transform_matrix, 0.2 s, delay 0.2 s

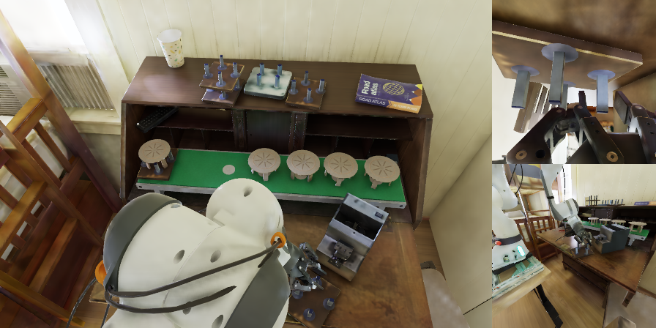R 294 -390 34, -32 -71 -63, 91 -41 -1, 40. Camera -18 -202 947, 64 -1 -77, -6 -100 -4
matrix: 0.252 0.913 -0.322 0.294 0.573 -0.409 -0.710 -0.390 -0.780 -0.006 -0.626 0.034; gripper: 0.040

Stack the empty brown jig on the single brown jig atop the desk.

matrix: 0.251 0.915 -0.316 0.295 0.576 -0.404 -0.711 -0.388 -0.778 -0.003 -0.628 0.036
